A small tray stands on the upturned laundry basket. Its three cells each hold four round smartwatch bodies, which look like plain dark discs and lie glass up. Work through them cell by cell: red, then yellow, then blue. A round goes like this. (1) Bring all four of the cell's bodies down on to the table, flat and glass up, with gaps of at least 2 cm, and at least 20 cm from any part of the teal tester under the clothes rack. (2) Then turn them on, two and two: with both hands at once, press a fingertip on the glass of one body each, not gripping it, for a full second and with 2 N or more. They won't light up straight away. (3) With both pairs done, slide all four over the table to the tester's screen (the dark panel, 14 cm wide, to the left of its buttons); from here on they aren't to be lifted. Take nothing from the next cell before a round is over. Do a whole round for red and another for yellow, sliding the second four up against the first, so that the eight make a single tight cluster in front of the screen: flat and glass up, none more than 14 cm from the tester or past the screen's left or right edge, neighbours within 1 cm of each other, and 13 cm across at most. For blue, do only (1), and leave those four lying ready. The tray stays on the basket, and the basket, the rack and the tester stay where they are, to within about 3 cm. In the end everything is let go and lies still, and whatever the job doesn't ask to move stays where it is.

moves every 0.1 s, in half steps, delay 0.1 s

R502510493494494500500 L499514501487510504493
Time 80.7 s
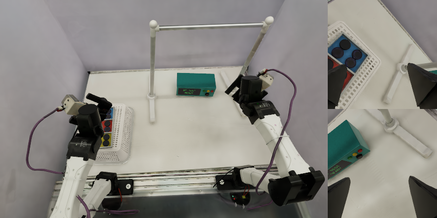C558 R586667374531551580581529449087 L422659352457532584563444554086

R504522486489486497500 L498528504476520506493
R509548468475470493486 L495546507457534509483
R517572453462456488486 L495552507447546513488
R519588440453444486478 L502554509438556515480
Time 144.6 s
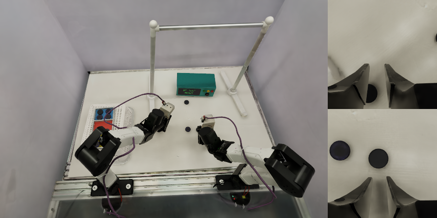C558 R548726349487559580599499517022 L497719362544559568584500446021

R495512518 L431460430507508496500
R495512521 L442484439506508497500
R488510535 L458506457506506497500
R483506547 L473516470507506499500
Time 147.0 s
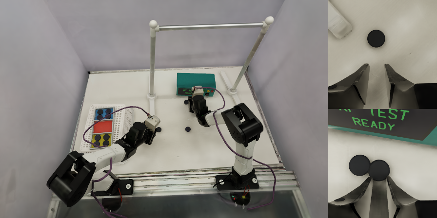C558 R539729400486549586599501516022 L482720346548558566581500442021

R499514496493498498500 L500504497
R500514494493498498500 L500504494
R502514493494500497500 L500504494
R500514492 L500504497
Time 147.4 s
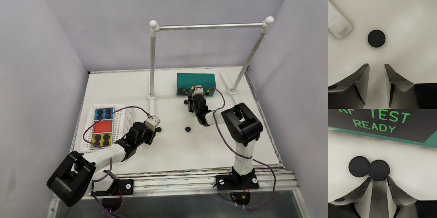C558 R539729401486549586599501516022 L482721347547558567581500442021

R500514492 L499504499
R500514492
R502514493
R502512493
R504500486 L507512510499504499500
R504486478 L512524522499506499500
R508450461496502498500 L517530528500506500500
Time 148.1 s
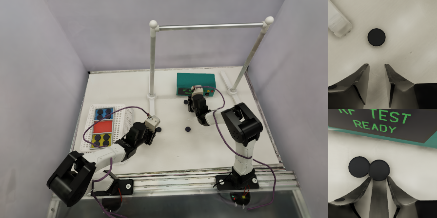C558 R539729401486549586599501516022 L482722346547559566581500442021

R510414445493504498500 L518524535503506497500
R505390407494512500500 L520498534507504493500
R487370385501518504500 L521480535512504492500
R472396356505524506500 L518472532513504491500
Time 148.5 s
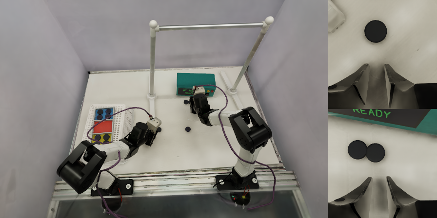C558 R540722392488557582599499516022 L482729347546563562581499441021

R470434338504528504500 L518474529512504492500
R480470338501534501500 L516476526509504492500
R491486344500538500500 L514480525507502493500
R499492368504540502500 L513482520506502495500
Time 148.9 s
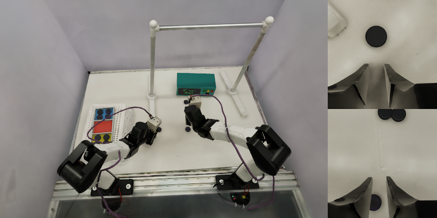C558 R531714366491559580599498513022 L482728348547561564581500441021

R507500388507540505500 L511486515504502496500
R517514423511538506500 L509498510
R520526447511534506500 L507508510
R520524474514528506500 L508518512
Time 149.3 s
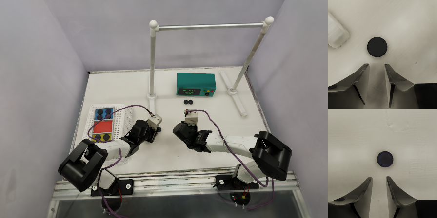C558 R528717348500562578600497503022 L484726351549558565580499440021

R516518488514524506500 L509518513
R510500499515518508500 L516516523
R504486507517514509500 L523512531
R504480510518510508500 L536506546506500497500
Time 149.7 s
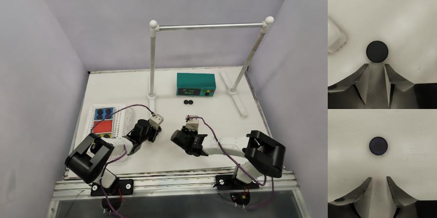C558 R530723344506563577600496495022 L486729353549559564580499440021

R502480511517508506500 L543504553
R504480510515506505500 L549504561503498497500
R501480510515506505500 L555506564503498497500
R500480508515506505500 L558506567503498497500
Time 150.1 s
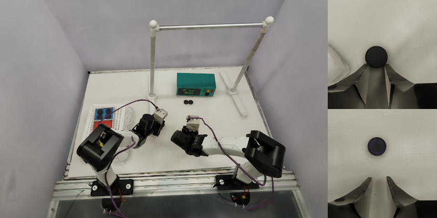C558 R531723344508562578600496493022 L492729363550556566580499440021

R495480510514504506500 L558508567503498497500
R494482508510502508500 L560508567503498497500
R495486507505502506500 L561508564504498496500
R497490506 L562512563504498496500
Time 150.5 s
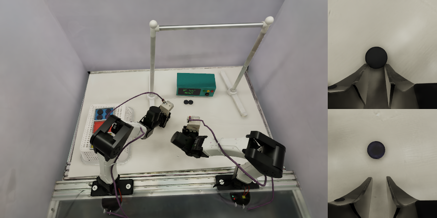C558 R531721345508558581600498491022 L501729377552552568580500439021

R499496501 L562510563504498496500
L561512561503496494500
L561512561503496494500
L554514551503496494500
